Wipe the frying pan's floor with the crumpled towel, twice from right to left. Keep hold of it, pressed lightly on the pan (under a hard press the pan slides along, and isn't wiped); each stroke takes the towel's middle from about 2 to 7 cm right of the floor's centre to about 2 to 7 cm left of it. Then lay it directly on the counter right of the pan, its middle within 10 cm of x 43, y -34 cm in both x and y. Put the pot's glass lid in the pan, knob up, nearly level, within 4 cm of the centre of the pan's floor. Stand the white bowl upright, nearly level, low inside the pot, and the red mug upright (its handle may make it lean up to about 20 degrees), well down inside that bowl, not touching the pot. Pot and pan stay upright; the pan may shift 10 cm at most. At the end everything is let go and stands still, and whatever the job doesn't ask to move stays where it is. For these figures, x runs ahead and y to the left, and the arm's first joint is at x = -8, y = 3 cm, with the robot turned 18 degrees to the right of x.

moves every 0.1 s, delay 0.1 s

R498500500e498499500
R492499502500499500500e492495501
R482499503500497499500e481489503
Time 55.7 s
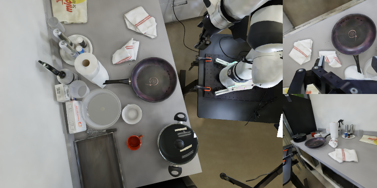C583 R561671332486599506479503402088e688619307

R469498506500495499500e468483506
R454498509501492498500e453477508
R441500512501490497500e437472511
R429505514500489496500e423471514
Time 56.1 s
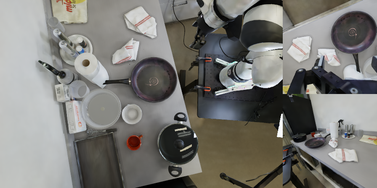C583 R555672333486599506483503401088e682616308

R419512516500488496500e410473516
R410520519500487495500e400478518
R404530520500486495500e391486520
R399540522500485495500e385495521
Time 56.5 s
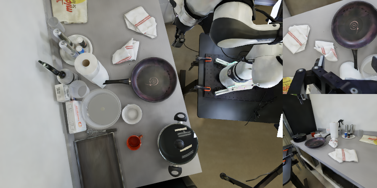C583 R535676337488599505494505400088e661609312

R397551523499484495500e381506523
R397562524499484495500e380518523
R399573524499484495500e382530524
R404582523498484495500e386542523
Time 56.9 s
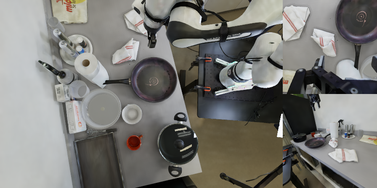C583 R508692342492600505510505401088e631610318

R410590521498484496500e392552523
R418595518498485497500e401560521
R426597516497486497500e411566520
R436596513497486498500e422570518
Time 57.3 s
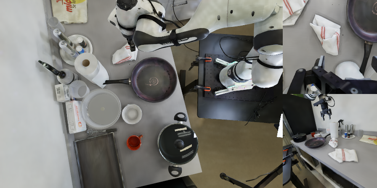C583 R486719348497600504525504403088e602622323

R445592512497487498500e433571516
R454586510497489499500e444568514
R462577508497490500500e455563512
R469565506497492500500e465555510
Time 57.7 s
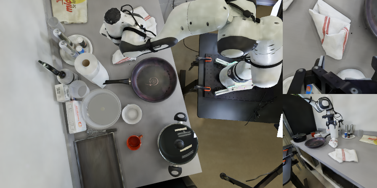C583 R474748351501600503537502407088e584639327

R475549504497493501500e474545508
R480532502497495501500e483533506
R484515501497497502500e490521505
R487504501498498502500
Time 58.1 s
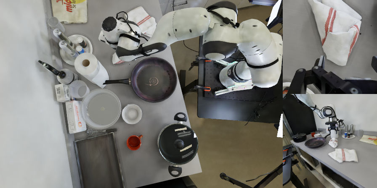C583 R470763352502600502542501409088e576651329

R490499500498499502500
R493498499497499502500
R495500499
R496501499
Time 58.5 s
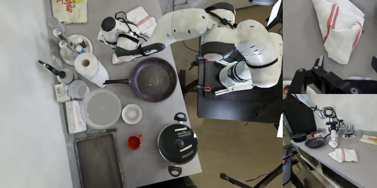C583 R468764352501600502543502410088e575653329

R496501500
R497501500
R498502500
R499501499
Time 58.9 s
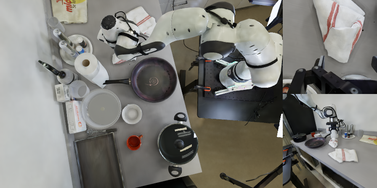C583 R467764353500600500544500410088e575653330

hold
hold
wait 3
R498515500
R496530499
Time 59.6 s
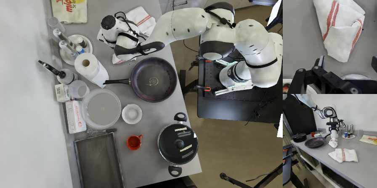C583 R467764352500600500544500410088e575654330

R495534499
R494543499
R494546500
R494545500
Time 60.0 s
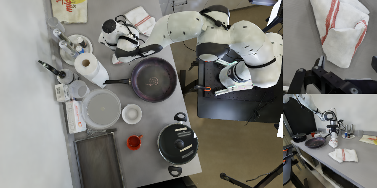C583 R467774352501600499544499410088e573659330

R495546500
R495547500
R495542501
R495531501
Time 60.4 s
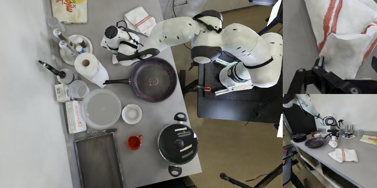C583 R467788352501600499544499410088e570668331

R494520501
R494509501
R495502501
R497500501
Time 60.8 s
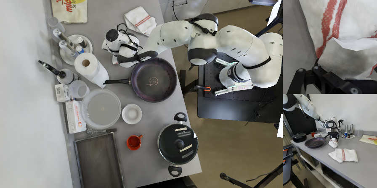C583 R466795352500600499544499410088e568673331

R498500501
R499500500501500500460
R499501500501500500460
R500501500501500500460
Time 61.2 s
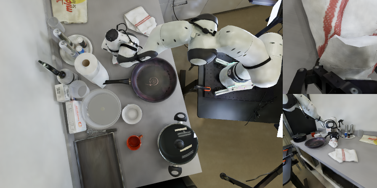C583 R465794352500600499544499410081e568674331

R500502500501500499460
R502503500501500499460
R505506499501500498460
R509510498500500497460
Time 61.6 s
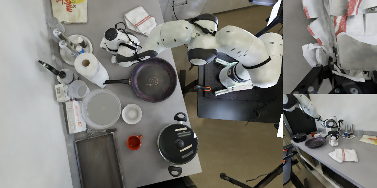C583 R463792352498600500544501410045e568674331

R508508499501500498460
R508508499501500498460
R508508499501500498460
R508508499
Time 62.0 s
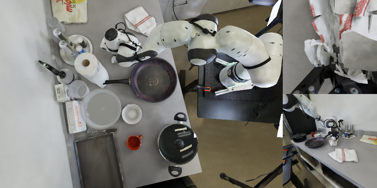C583 R463793352498600500544501410043e568674331

R508508499
R508508499
R508508499
R508489499
R508471499
R508451499
R509432499
R511418499500501497490
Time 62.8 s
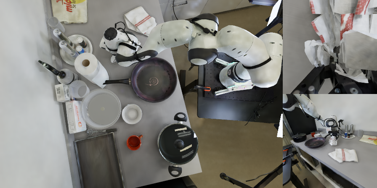C583 R462789352498600500544501410042e569671331

R514412498500501497490
R516423498500501497490
R518436497500501497490
R518459496500501497490
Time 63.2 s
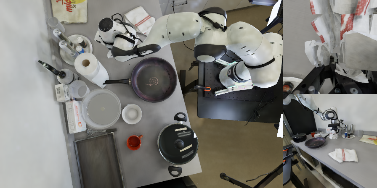C583 R461767353498600500544501410042e572661330

R517477496500501497490
R515488496
R514492497
R512491497
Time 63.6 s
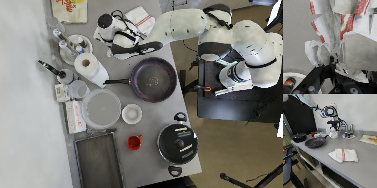C583 R462762353499600500544500410042e574656330

R511490498
R510489498
R508490499
R506493500
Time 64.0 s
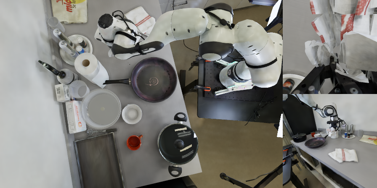C583 R464760352500600500544500410042e574654330

R503498500
hold
R499503501
R498503501
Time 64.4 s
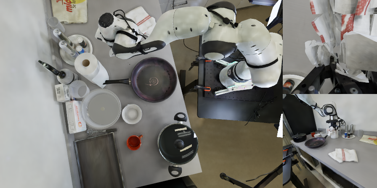C583 R466759352501600500543499410042e576652329

R496502502
R496502501
R496502501
R496502501
R496502501
R496502501
R496502501
R496501501
R496501501
R496500501
R497500501
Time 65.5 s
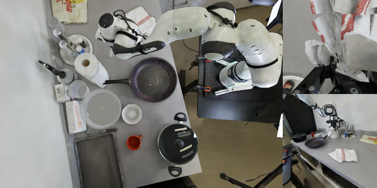C583 R466759352501600500543500410041e575652329

R497500501
hold
hold
hold
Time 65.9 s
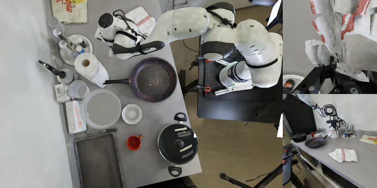C583 R465759352500600500543500410041e575653329

hold
hold
hold
hold
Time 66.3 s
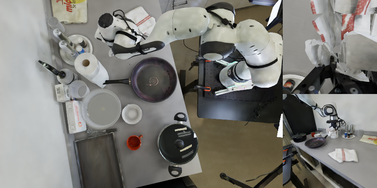C583 R465759352500600500543500410041e575653329

hold
hold
hold
hold
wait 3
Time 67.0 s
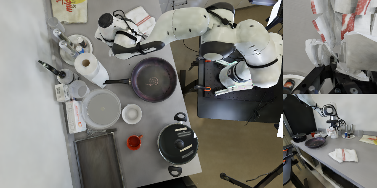C583 R465759352500600500543500410041e575653329

hold
hold
hold
hold
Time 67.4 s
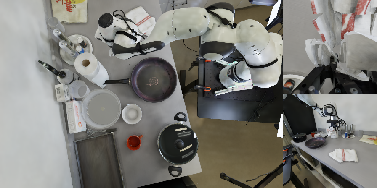C583 R465759352500600500543500410041e575653329

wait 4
R513497491
R525495482
R531493477
R541491471500502499490
R548489468
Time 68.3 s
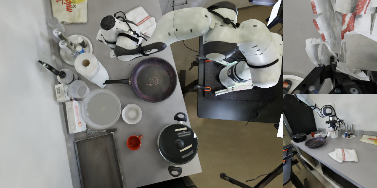C583 R468760349500600500544500410041e577649328

R552488466500503499490
R556490466500503499490
R557491466500503500490
R557492466500503500490
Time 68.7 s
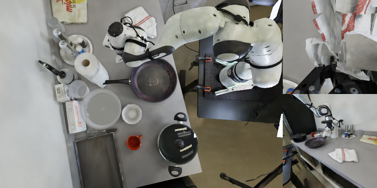C583 R477759340500600500542500409041e582640325

R557493466500503500490
R557493466500503500490
R556492466501503500490
R555494466501503500490
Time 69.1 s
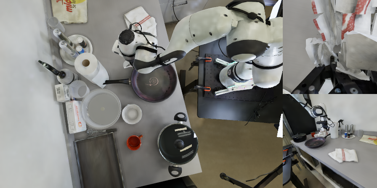C583 R490759332501600500541499409041e589631321

R555497466501503500490
R553499468501503501490
R548510472
R543520476
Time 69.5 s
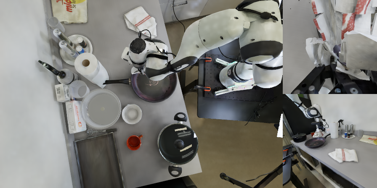C583 R502760322501600500539499408041e595625318

R537526480
R528534486
R518539491
R511544495
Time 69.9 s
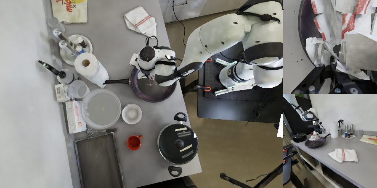C583 R511768317500600500538500408041e596625316

R506545496
R503541497
R501535498
R499527498
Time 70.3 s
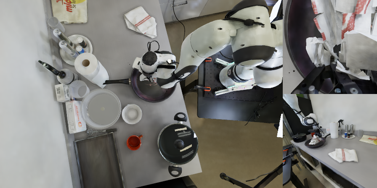C583 R513781316500600500538500408041e590630316

R497521499
R496516499
R497511499
R497510499
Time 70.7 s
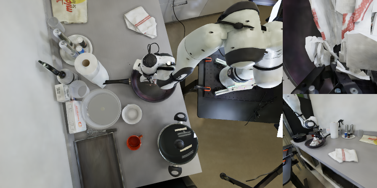C583 R513787316500600500538500407041e586634317

R498510499
R498511500
R499512500
R499511500
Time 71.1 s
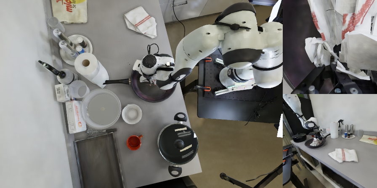C583 R513790316500600500538500407041e585636317

R499509500
R499506500
R500504500
R500504500
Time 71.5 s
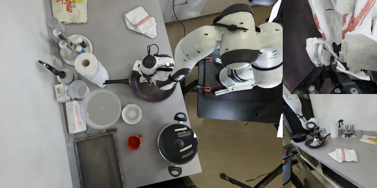C583 R513791316500600500538500407041e584637317

R500504500
R500504500
R500504500
R500503500
